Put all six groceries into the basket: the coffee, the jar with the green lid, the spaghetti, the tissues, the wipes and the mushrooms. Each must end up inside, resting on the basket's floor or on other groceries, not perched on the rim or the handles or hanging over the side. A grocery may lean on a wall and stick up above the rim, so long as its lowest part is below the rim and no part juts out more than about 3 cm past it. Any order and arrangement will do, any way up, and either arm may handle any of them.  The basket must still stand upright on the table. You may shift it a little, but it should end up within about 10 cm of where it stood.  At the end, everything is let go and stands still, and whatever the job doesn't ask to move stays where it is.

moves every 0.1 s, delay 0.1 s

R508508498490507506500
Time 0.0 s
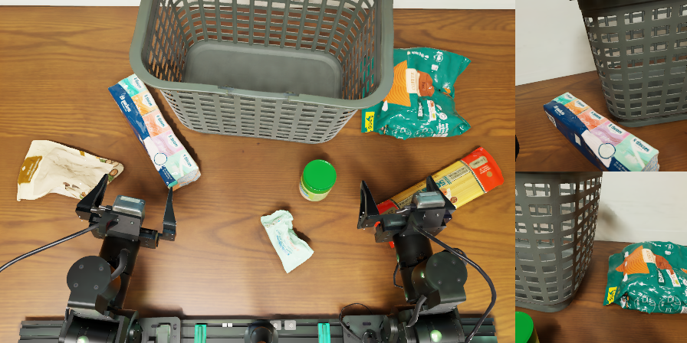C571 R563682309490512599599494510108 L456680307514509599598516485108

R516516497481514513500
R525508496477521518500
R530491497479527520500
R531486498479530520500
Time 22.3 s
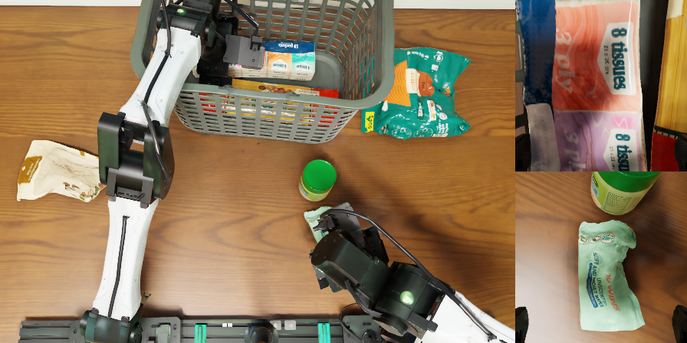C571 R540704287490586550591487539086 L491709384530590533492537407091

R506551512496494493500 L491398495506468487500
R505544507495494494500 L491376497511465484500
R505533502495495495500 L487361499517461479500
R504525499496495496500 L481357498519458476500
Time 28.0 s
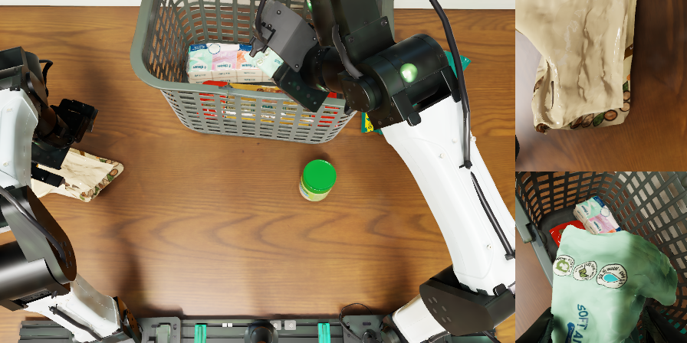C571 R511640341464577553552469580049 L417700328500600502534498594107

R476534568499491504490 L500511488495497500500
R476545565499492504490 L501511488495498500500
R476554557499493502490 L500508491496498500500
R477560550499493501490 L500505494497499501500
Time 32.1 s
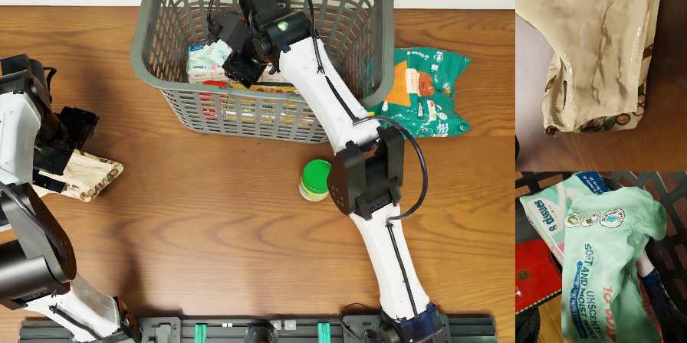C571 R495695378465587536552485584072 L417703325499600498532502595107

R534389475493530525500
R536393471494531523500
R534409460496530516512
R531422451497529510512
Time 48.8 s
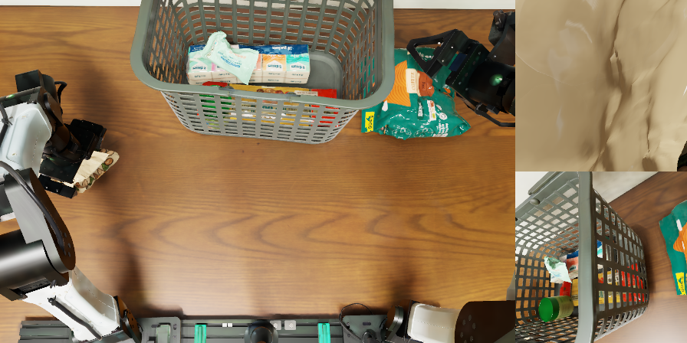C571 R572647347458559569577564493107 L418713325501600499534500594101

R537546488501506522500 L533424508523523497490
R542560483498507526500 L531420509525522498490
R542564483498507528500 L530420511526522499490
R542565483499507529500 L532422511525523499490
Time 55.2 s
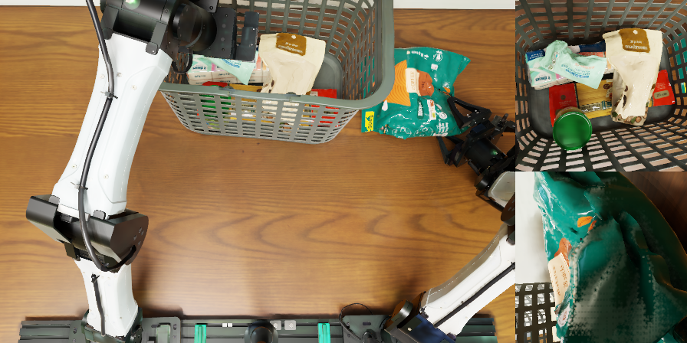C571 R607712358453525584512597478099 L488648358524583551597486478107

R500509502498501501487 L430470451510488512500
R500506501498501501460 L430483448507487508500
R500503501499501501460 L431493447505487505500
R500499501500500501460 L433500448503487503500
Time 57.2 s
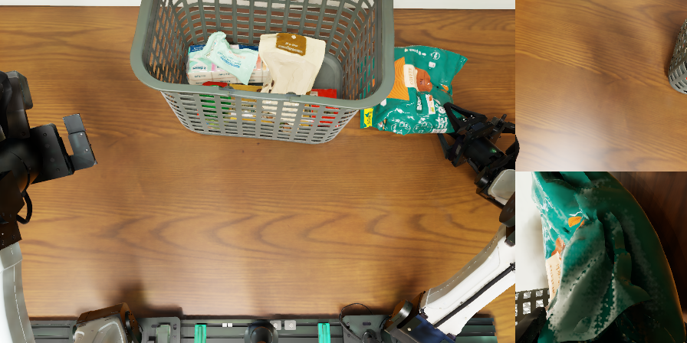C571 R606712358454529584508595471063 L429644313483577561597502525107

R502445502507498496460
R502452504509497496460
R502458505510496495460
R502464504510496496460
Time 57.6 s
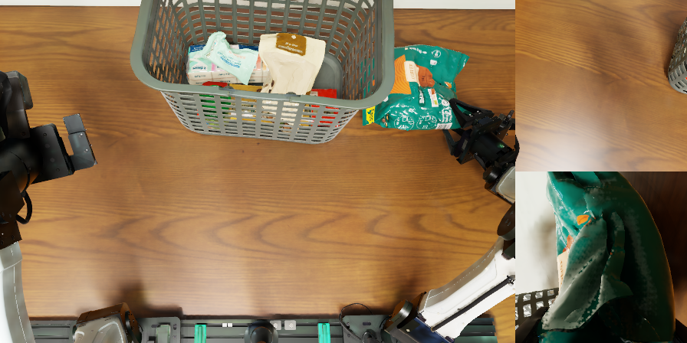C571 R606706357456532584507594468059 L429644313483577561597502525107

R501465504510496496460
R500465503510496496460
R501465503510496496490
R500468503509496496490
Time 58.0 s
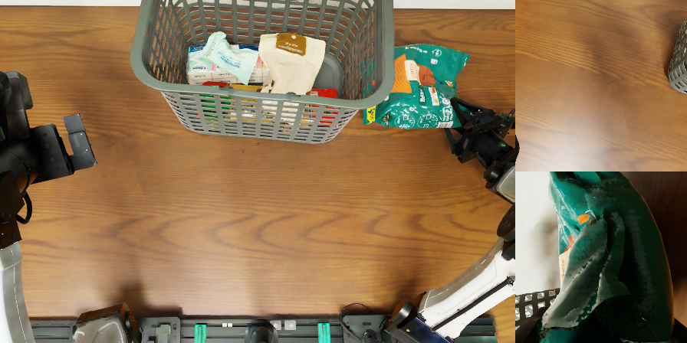C571 R607705357456531584507595469058 L429644313483577561597502525107

R499474503507495497490
R498484501505496499490
R498494499503497500490
R499502498
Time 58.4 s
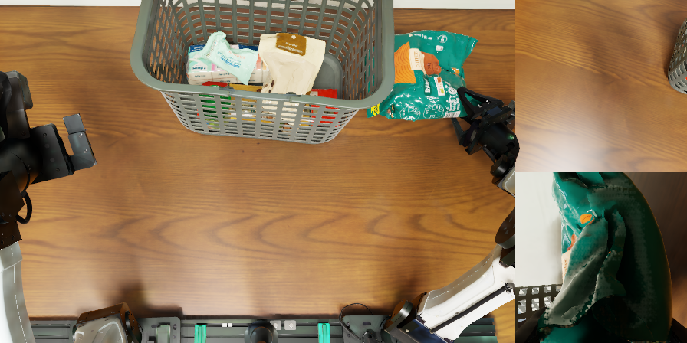C571 R606697359454526585511596476058 L429644313483577561597502525107

R500504498
R501505499
R502505499
R502505499
R501505499
R502505499
R501505499
R501505499
R501505499
R501505499
R510495494497502502490
R519485489496503503490
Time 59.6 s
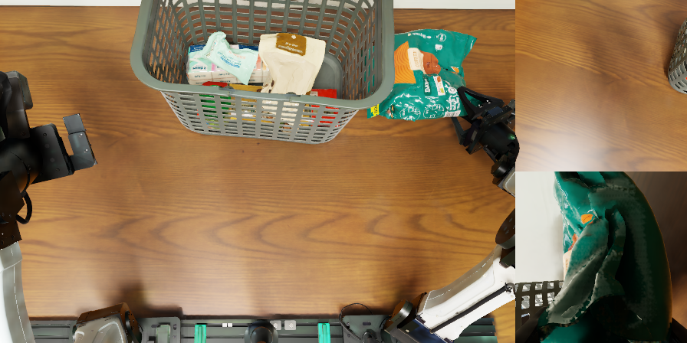C571 R606697358453526584511597477057 L429644313483577561597502525107

R526458490498504503490
R530424497506504499490
R527399504511503496490
R522391504512502497490
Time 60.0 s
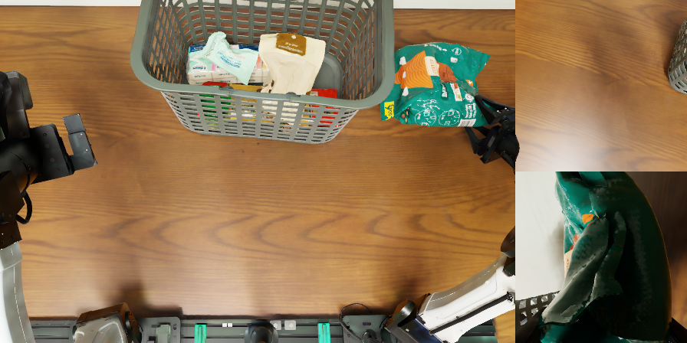C571 R615692354458531585501594466057 L429644313483577561597502525107

R514398501510501501490
R509406499507501504490
R504410498506501504490
R501408498506502503490
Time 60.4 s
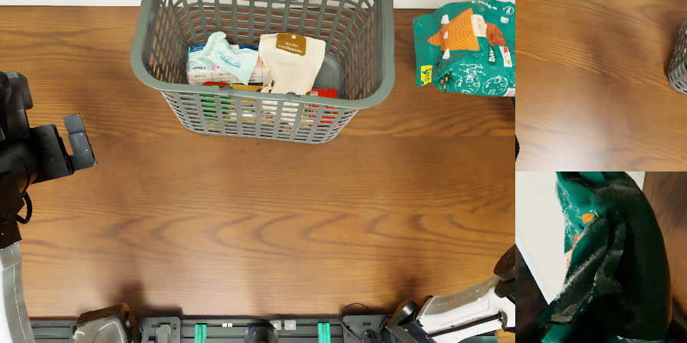C571 R622665355462526589499596472057 L429644313483577561597502525107

R488405501506502501490
R476404504505502499490
R461412503504502498490
R449420504503501496490
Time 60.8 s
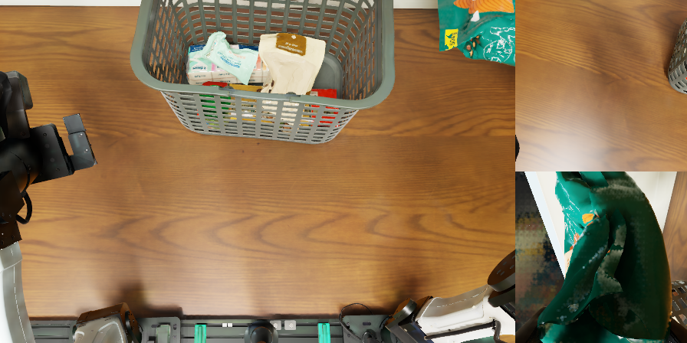C571 R622642355465524591495596473057 L429644313483577561597502525107

R438433502500500496490
R435442502499500494490
R433451501498501491490
R433456500498501489490
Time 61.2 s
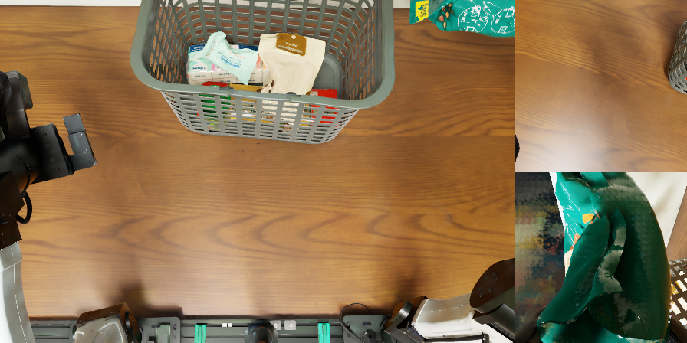C571 R602627357462529588498595468057 L429644313483577561597502525107

R434465502496501489490
R436472505495502490490
R435475504495502490490
R435479505495502491490
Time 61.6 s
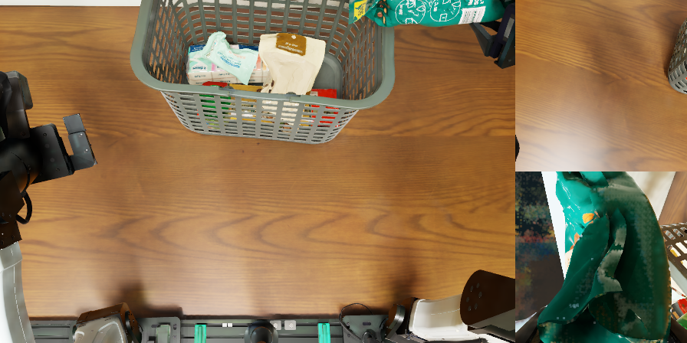C571 R576621358459541581508590458057 L429644313483577561597502525107

R435486507494501492490
R436493510492501493490
R436500514492501495490
R435502516494500497490
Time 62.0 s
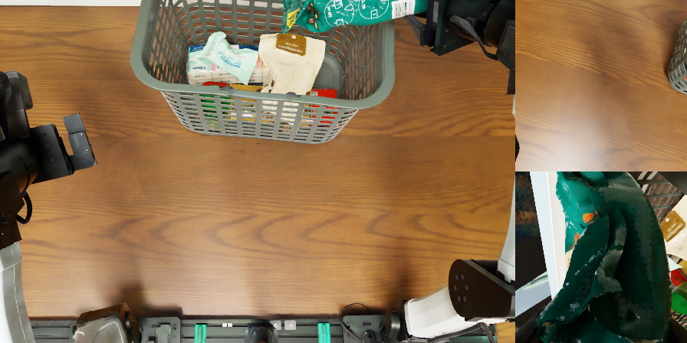C571 R550618357455553572519585450057 L429644313483577561597502525107

R437507520496499500490
R439512522497497501490
R447527526498494500490
R452540528499492499490
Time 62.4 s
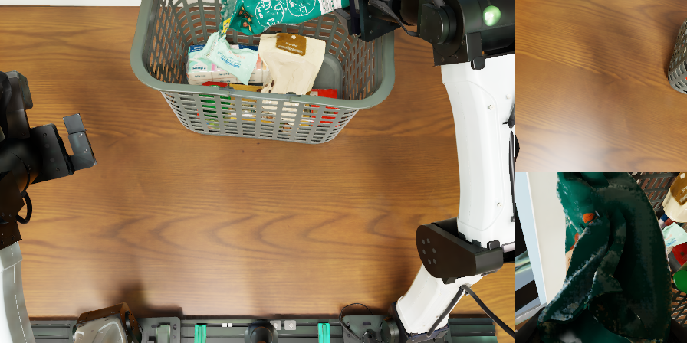C571 R526623363449557564525581447057 L429644313483577561597502525107

R465547523503491496490
R474553516504490494490
R482557505505489492490
R487546496509489493490
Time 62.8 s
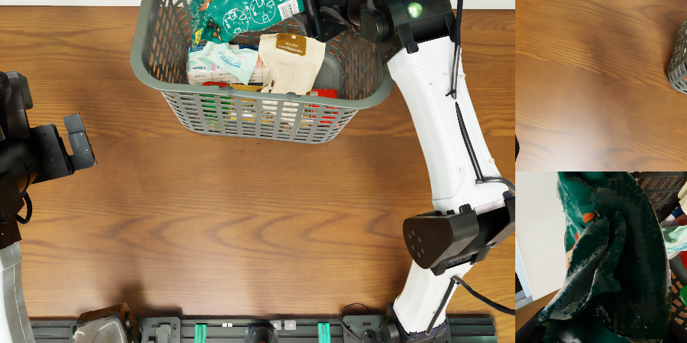C571 R514639372442556559531582452057 L429644313483577561597502525107

R495541494511491494490
R500542496511493494490
R508538496509497494490
R514534496507500495490
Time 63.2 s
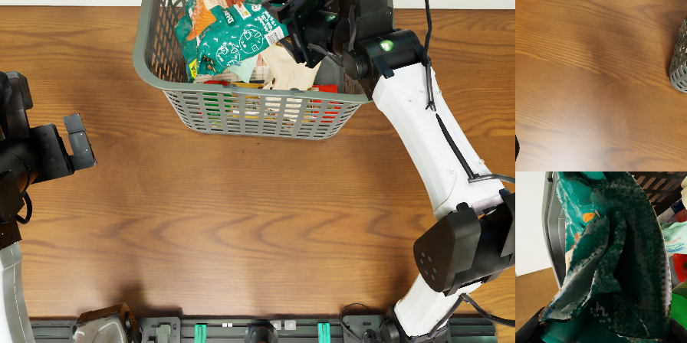C571 R510653370434550556538587468057 L429644313483577561597502525107

R515525495507502496490
R515512496508502498490
R513505494508503498490
R511505495506503498490
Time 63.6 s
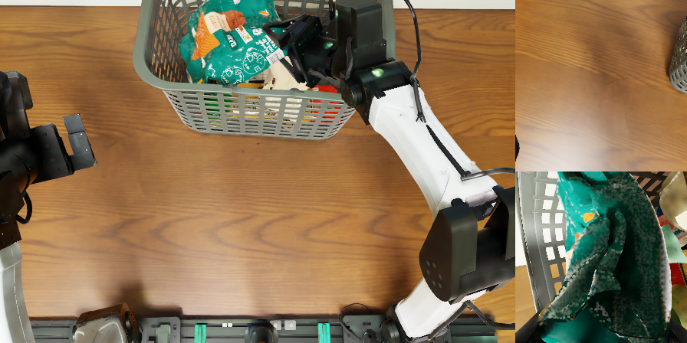C571 R511663368432547557540588475057 L429644313483577561597502525107

R510503496504503498490
R509500498502504498490
R508499498501504497490
R508499499501504497490
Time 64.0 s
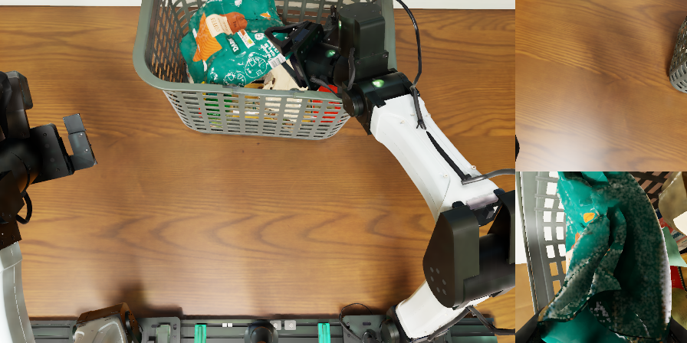C571 R511664367431544558539589479057 L429644313483577561597502525107

R508499499501504497490
R508499499501504497490
R507499499501503498490
R506500500500503498490
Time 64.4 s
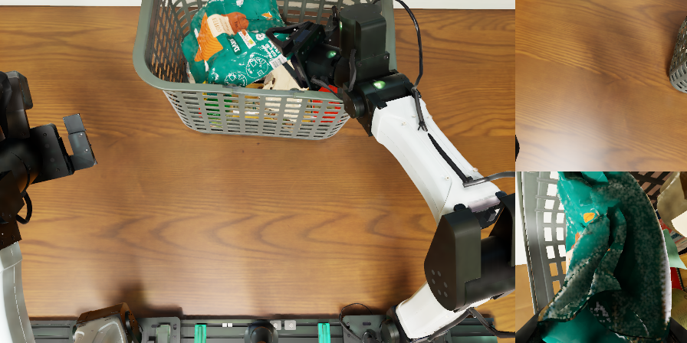C571 R512664367432544559540589479057 L429644313483577561597502525107

R504500501
R503500502
R502501502
hold
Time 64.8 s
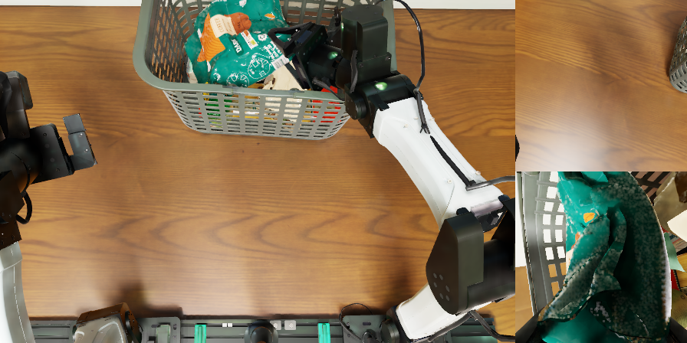C571 R513664366434545560541589478056 L429644313483577561597502525107

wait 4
R499508505498500499490
R497516509496499499490
R496521511495498498490
R495525514493498498490
R495528513493498498505
R496529511493498498500
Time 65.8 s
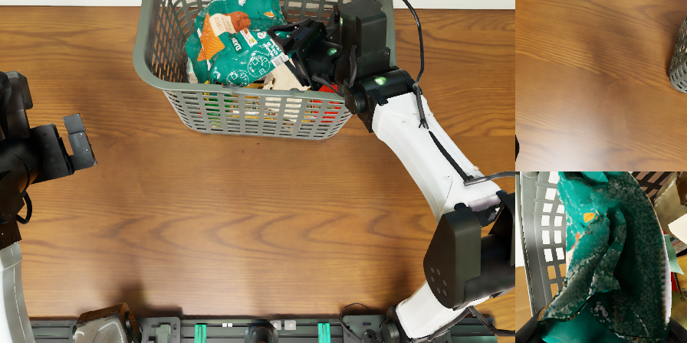C571 R512664368433546559542588478056 L429644313483577561597502525107

R496531509493498498514
R497533509492499498500
R496536510491499498500
R493531509493497499500
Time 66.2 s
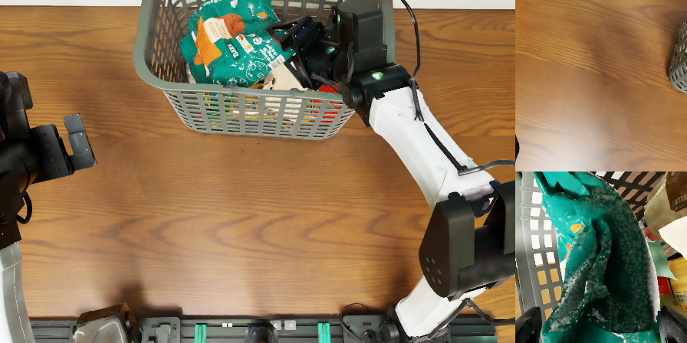C571 R513668370434549557543587475069 L429644313483577561597502525107

R491532510493496499506
R490536510492496498506
R489540509491496498515
R489540508491495498513
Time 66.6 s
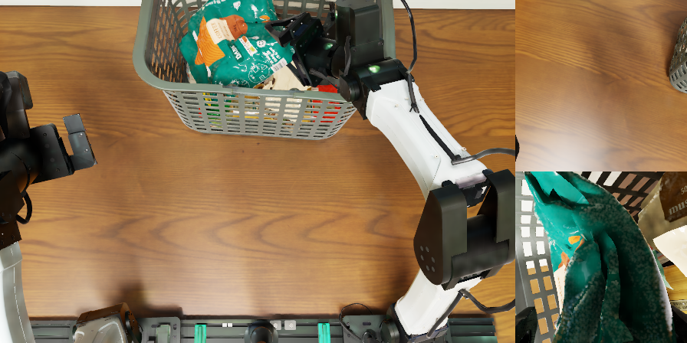C571 R513671373435551556544586473078 L429644313483577561597502525107

R489539504490494498524
R490538500490494498518
R495527493491492496508
R499515489492491495500
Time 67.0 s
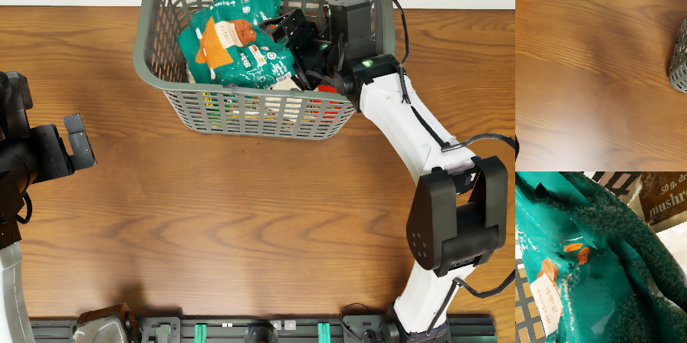C571 R513677373436557551548582468105 L429644313483577561597502525107

R506499487495488492500
R510488485497487490500
R515480489500486483500
R517474492503485478500
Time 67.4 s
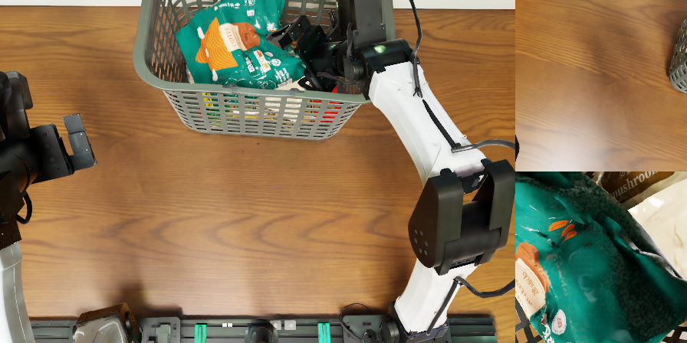C571 R518676368440569540559572464105 L429644313483577561597502525107

R509463496511482472500
R503465497514480468500
R509460493518482464500
R516457487520484462500
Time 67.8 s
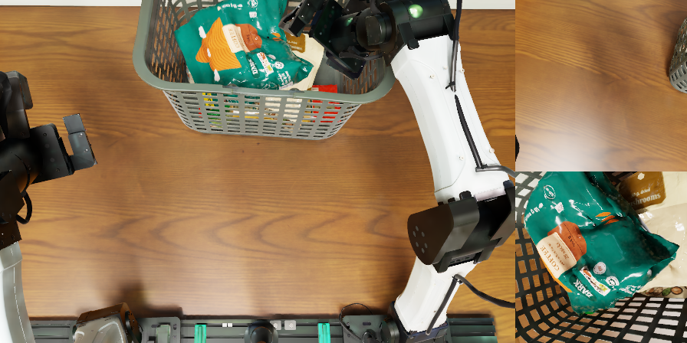C571 R523654363453578541580557481105 L429644313483577561597502525107

R529466477517488462500
R539470470515492464500
R550478462511497469500
R559486457507501474500
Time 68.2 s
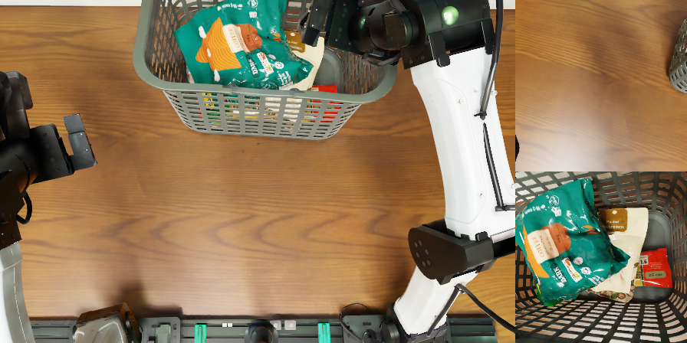C571 R533638353476581554596528500105 L429644313483577561597502525107

R561504456502503479500
R563517460499504484500
R559528460496504488500
R555532457494504492500
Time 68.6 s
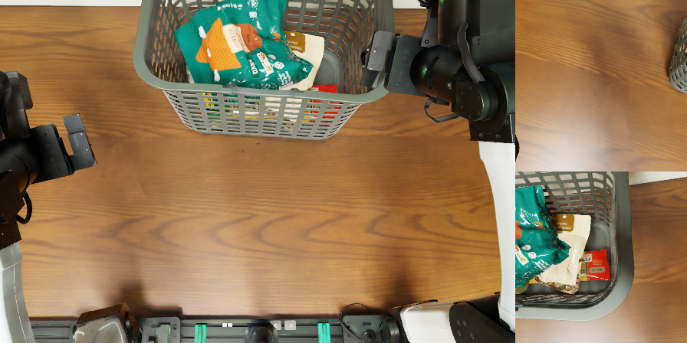C571 R554632336494577564599510496105 L429644313483577561597502525107

R553534456494505493500
R553533457495506495500
R543531465494505496500
R534530473494503497500
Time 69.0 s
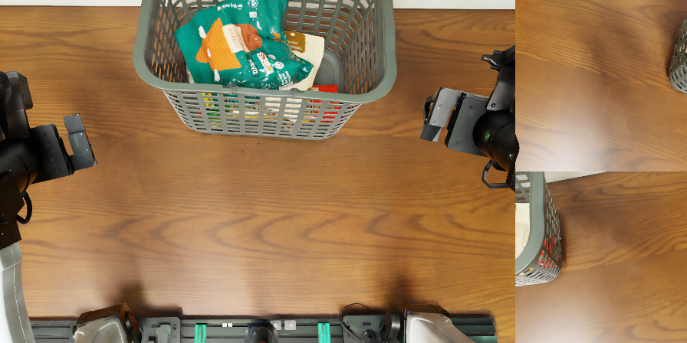C571 R576636318510575565598502482105 L429644313483577561597502525107

R516527490493498500500
R503524500492496502500
R494521508492494503500
R494521508493496504500
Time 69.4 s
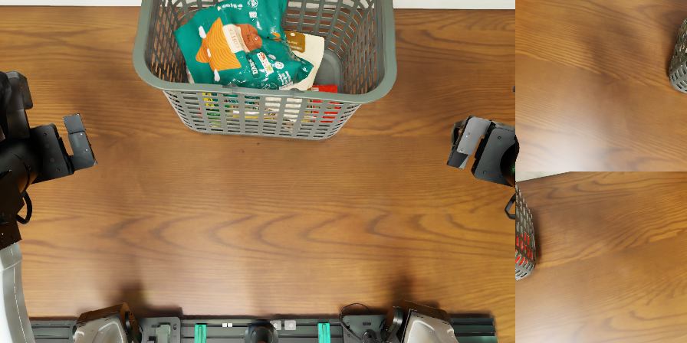C571 R584638312516574565598498478105 L429644313483577561597502525107

R495521508493497504500
R495521508493497504500
R496516507494497503500
R497511505496498502500
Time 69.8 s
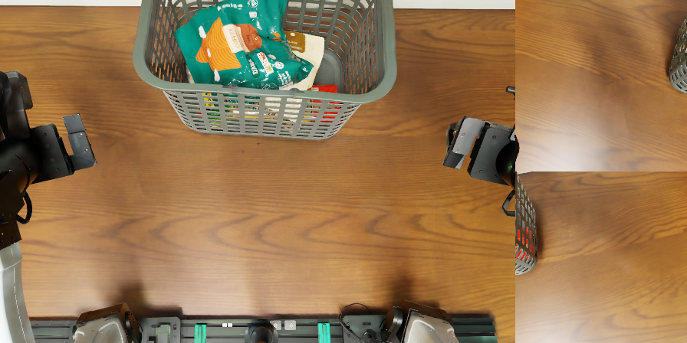C571 R583641313513577563598499481105 L429644313483577561597502525107

R497505502
R498502500
hold
hold
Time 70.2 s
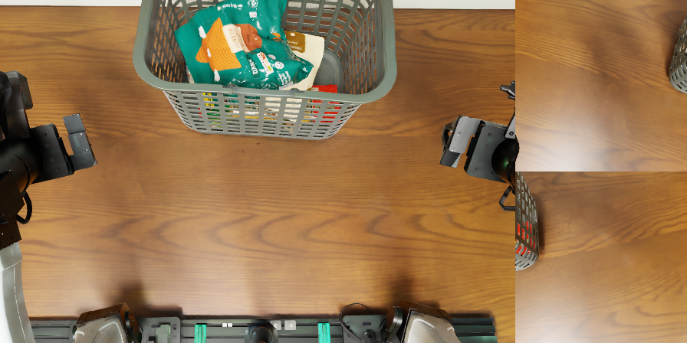C571 R583643314511578561598500482105 L429644313483577561597502525107

hold
hold
hold
hold
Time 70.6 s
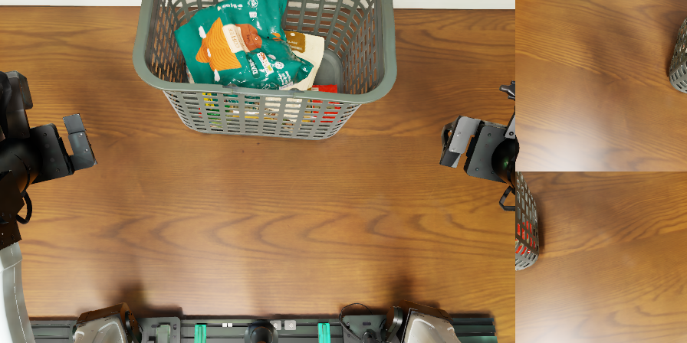C571 R583643314511578561598500482105 L429644313483577561597502525107

hold
hold
hold
hold
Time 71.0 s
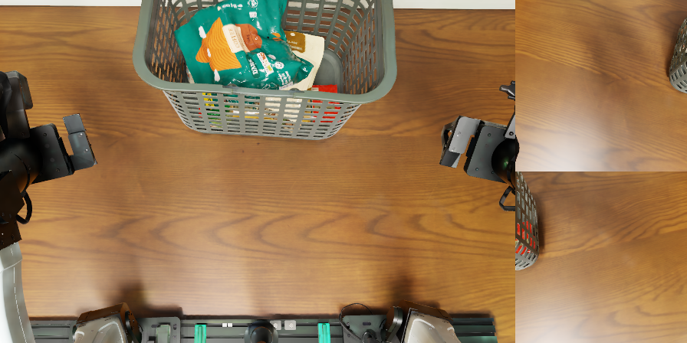C571 R583643314511578561598500482105 L429644313483577561597502525108

hold
hold
hold
hold
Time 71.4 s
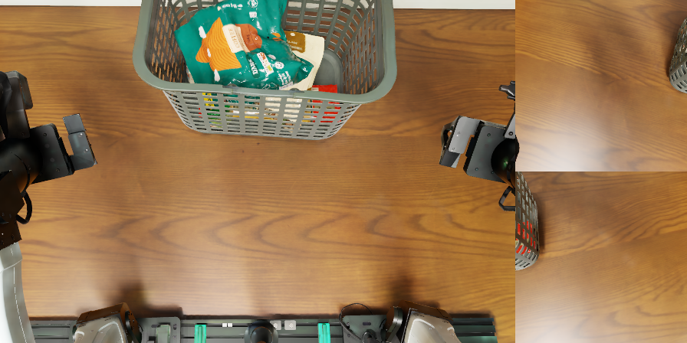C571 R582643314511578561598500482105 L429644313483577561597502525108

done
